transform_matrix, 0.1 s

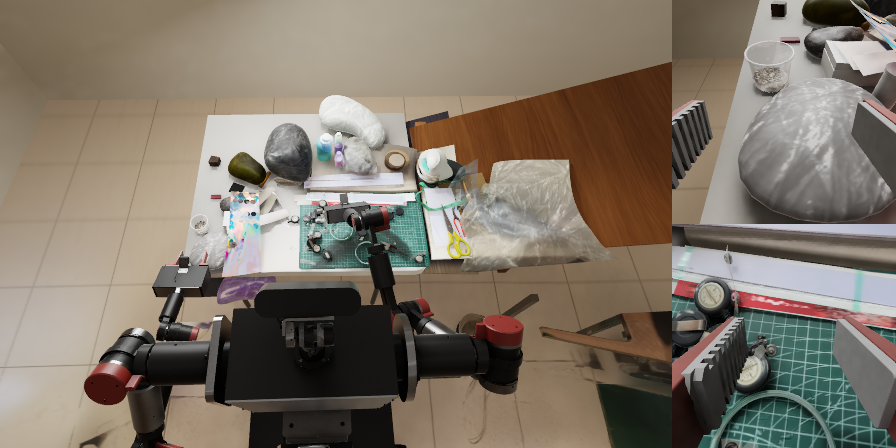R 571 -89 61, 64 9 -76, 13 -99 -1, 42. L 388 397 82, 92 -2 -40, -2 -100 0, 70. Camera -135 -26 1236, 48 -3 -88, -3 -100 2
right matrix: 0.759 0.134 0.638 0.571 0.098 -0.991 0.091 -0.089 0.644 -0.007 -0.765 0.061; gripper: 0.042
left matrix: 0.400 -0.025 0.916 0.388 -0.013 -1.000 -0.021 0.397 0.917 -0.004 -0.400 0.082; gripper: 0.070

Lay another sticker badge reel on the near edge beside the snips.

right matrix: 0.769 0.081 0.635 0.606 0.060 -0.997 0.054 -0.041 0.637 -0.004 -0.771 0.064; gripper: 0.041
left matrix: 0.399 -0.025 0.916 0.388 -0.013 -1.000 -0.021 0.397 0.917 -0.003 -0.400 0.082
